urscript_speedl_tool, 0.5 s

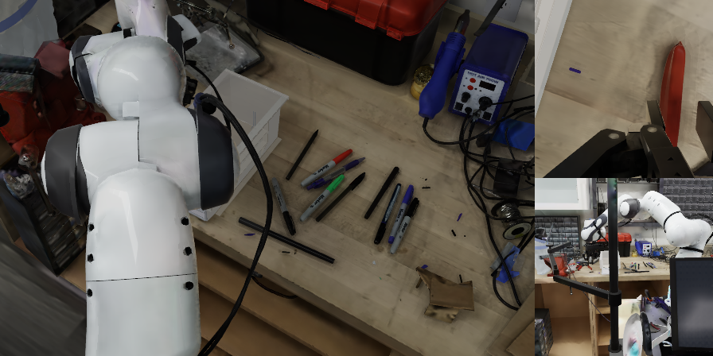R -197 1025 987, 3 99 16, -99 0 16, 28. Camera 1072, 0 79 62, 100 0 0

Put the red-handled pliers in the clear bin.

speedl(in_tool([0.007, 0.001, 0.036, -0.01, -0.01, -0.05]), a=5)
rq_move(175)
